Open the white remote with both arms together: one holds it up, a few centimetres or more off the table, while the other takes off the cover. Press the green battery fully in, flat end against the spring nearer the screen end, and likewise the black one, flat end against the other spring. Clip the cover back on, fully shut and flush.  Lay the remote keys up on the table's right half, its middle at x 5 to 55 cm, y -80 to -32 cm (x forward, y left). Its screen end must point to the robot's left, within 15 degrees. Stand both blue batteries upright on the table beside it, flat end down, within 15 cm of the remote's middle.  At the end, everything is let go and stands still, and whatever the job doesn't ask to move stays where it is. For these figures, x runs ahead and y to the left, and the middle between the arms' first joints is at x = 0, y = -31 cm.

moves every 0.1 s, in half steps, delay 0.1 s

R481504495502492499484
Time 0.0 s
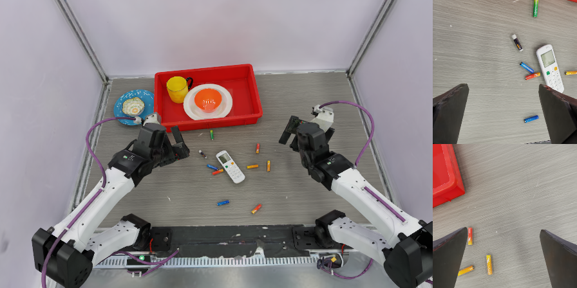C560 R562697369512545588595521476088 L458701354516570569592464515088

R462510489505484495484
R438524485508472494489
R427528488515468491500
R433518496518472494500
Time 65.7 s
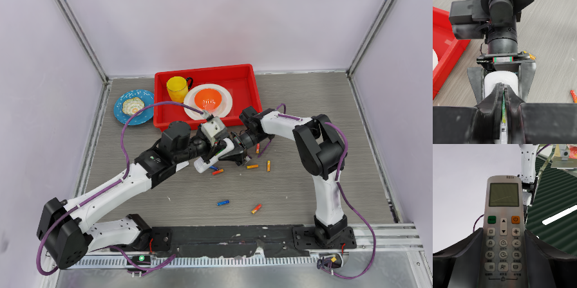C560 R490696349414510449551499414047 L501685352581531549551504414004

L479572485480498514500
L482570487480498514500
L486568488481500512500
L486568488481500512500
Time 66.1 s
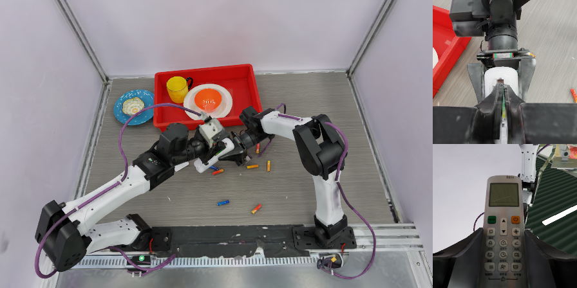C560 R491696349414510450550499414047 L500685352581530550551504414004

L486566488481500512500
L486566488480500514500
L488562489482500514500
R500494498 L488558489483498512500
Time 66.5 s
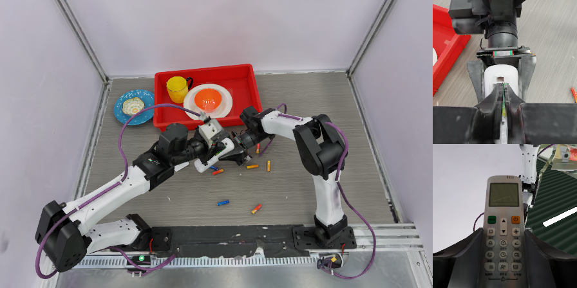C560 R491697349414511450550499413047 L499686352582530549551503414004

R500494498 L490558489483498512500
R500492498 L490554489485498513500
R500490498 L492540492487498511500
R500490498 L492540492487498511500
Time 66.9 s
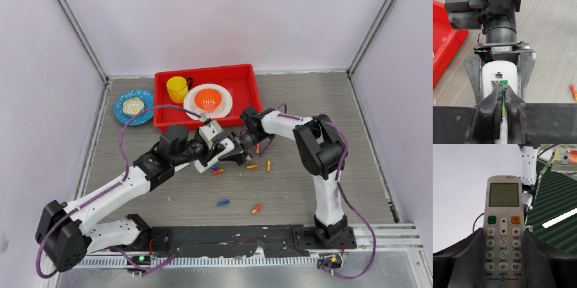C560 R491697349414512450550499413047 L499688351581532548550503414004

R500490498 L492522492484498515500
R500490498 L491504494481498520500
R500490498 L493484494480498522500
R500492500 L495468495482498522500
R514482518499504504490 L497450497487498519500
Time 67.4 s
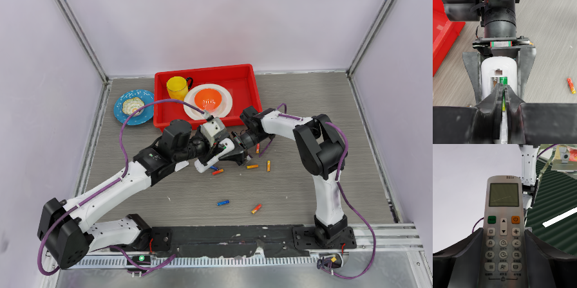C560 R491696349414510450550499414047 L498688351577544545551499414004

R531476534500512500490 L500432500492498517500
R553474546502518499490 L501430504501502513524
R573480549501524494490 L501436504508506510524
R580480542502524492490 L499444504514510510518
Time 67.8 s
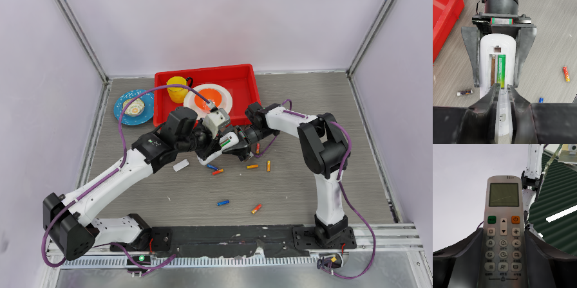C560 R495692354411507455545499411047 L496684351572555542552497415018

R556486522504516493490 L504450507515510506500
R558488516502514492490 L504452516519512507500
R562492515502516492490 L503456521520516511500
R575490520500520492490 L500460525523520514500
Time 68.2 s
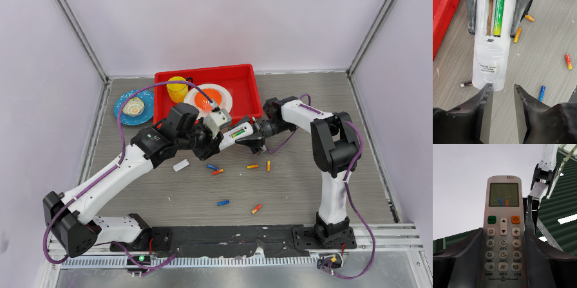C560 R506687360406506466534499406047 L494684349568562539549501413027

R562494515502516492490 L504456524523516508500
R565500512502516492490 L500462525522518510500
R566508510500516492490 L500464527522520512500
R573512514498518491490 L501464531523522514500
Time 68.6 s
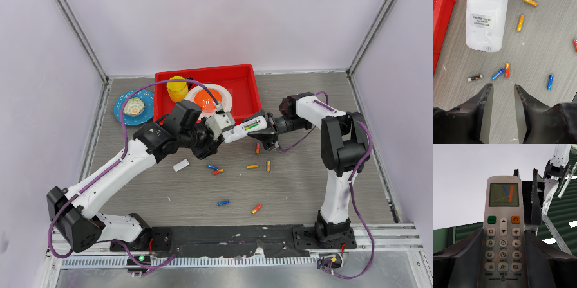C560 R516684365403506477523500403047 L492685350564568535541507409027

R558516508498514491490 L496472534522528518500
R532518495498504491490 L491480535521534522500
R506520483497496489490 L489484538521538524500
R497522479495492488490 L491490537519542525500
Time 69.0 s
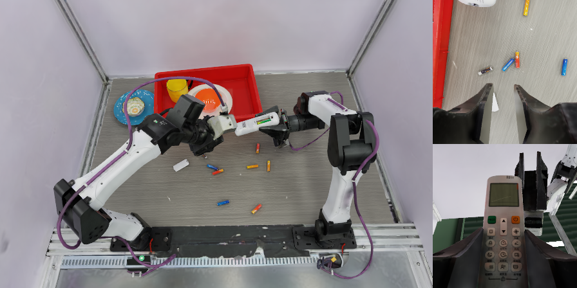C560 R525683369401505487513502401047 L489687353558576530529515405027

R496524483495492488490 L493492535517546523500
R496524483495492488490 L494494534515550522500
R496524483495494488490 L493496535514552520500
R497524485497494489490 L495500536510552517500
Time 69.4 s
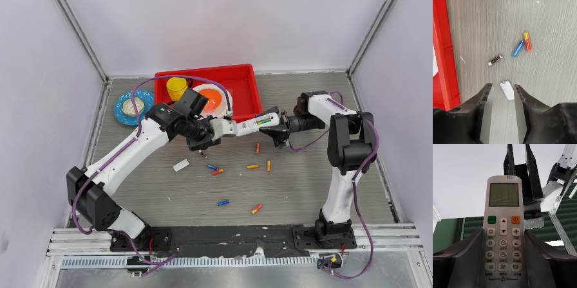C560 R525683369401505487513501401047 L484692357548585520508519402027

R498524489498494489490 L497504536509554515500
R499518494502494490490 L497506536507556514500
R499514496502496492490 L500510535503558511500
R500510498501498494490 L499514537502558509500
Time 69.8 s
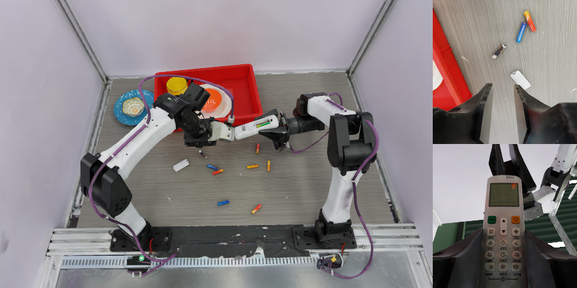C560 R525685367401507485515499401047 L480698361539592508484515402027

R500506500 L501520537499558506500
L499526537497558503500
L501532537496558499500
L501540537495558497500
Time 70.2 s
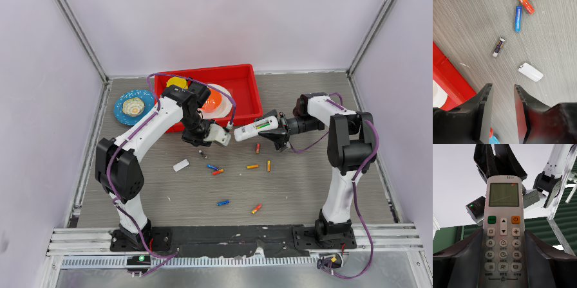C560 R525686367402510484516499401047 L477705366531595494460507408027

L504548536491556494500
L506552536492552490500
L511542531495544488500
L514534526497534487500
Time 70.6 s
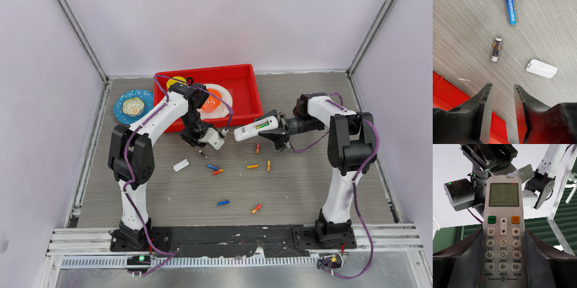C560 R525686367402510484516500401047 L474717370525594478441498420027

L519522523501526486500
L521518522504520484500
L520514521505514487500
L520514521505510487500
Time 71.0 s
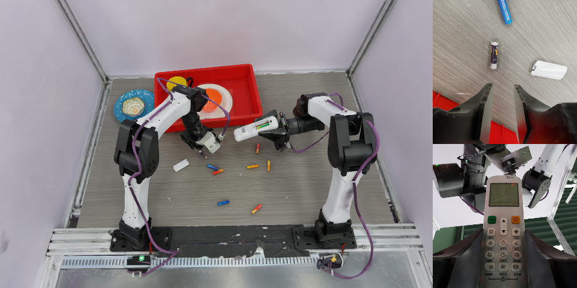C560 R525686367402510484516499401047 L473723371523593472432495427027

L519516517503508488500
L519516515503508488500
L517516514502508490500
L517514514503506488500
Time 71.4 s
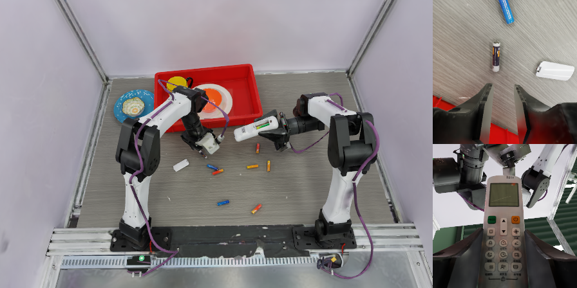C560 R525686367402510484516499401047 L473726372523593471429496429027

L517514516502506490500
L517508514502504490500
L517504514502504490500
L517496514505502489500
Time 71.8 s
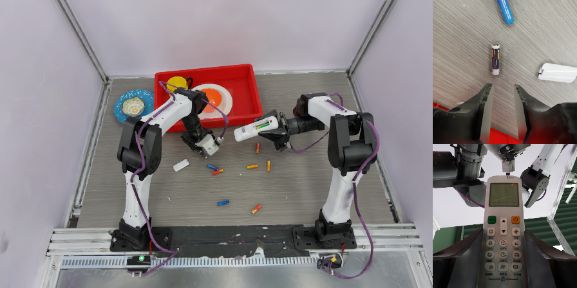C560 R525686367402510484516499401047 L473729372523593470428495431027

L517494514505502489500
L518494513505502489500
L518494513505502489500
L518494511504502491500
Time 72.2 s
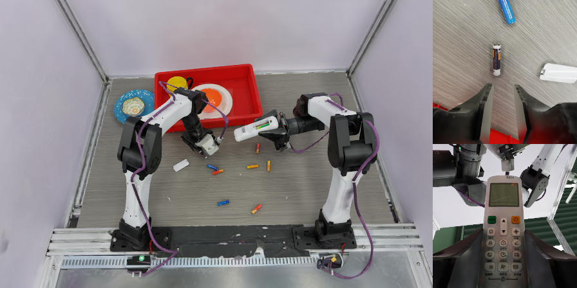C560 R525686367402510484516499401047 L473729373524592470428496431027

L512494509504500493500
L508494508
L505494505
L503494505
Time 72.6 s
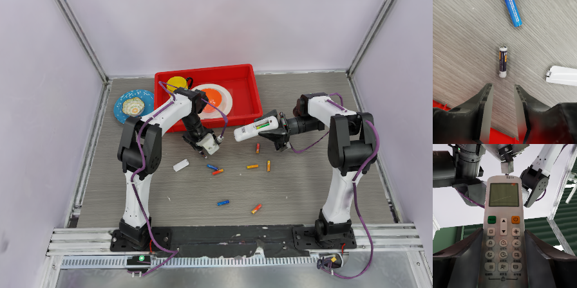C560 R525686367402510484516499401047 L475729373527592470427499431027

L501494504
L501494504
L499494504
L500496502
hold
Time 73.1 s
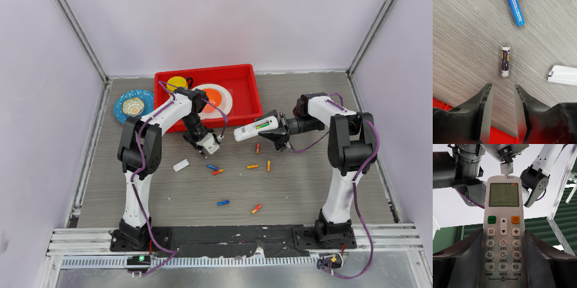C560 R525686367402510484516499401047 L475729374527592471427500431027

hold
L499520494510506511500
L500540490517512516500
L498542489517512516500
L502534492515510514500
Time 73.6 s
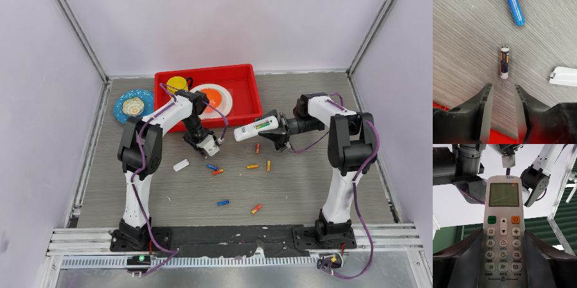C560 R525686367402510485515499401047 L475733373524593472426499433027

L503520505515506508500
L498522508513502505500
L498526501509502506500
L496520499507502506500
